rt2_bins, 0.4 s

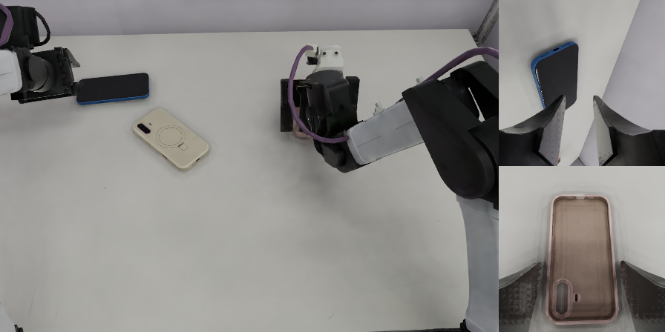R 507 -145 28, 91 -1 -41, 0 -100 2, 88. L 568 317 75, 68 10 -72, 71 13 69, 32. Camera -108 24 707, 58 -5 -81, -5 -100 2

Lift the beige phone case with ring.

0 117 132 160 126 119 137 1 114 126 118 128 136 128 163
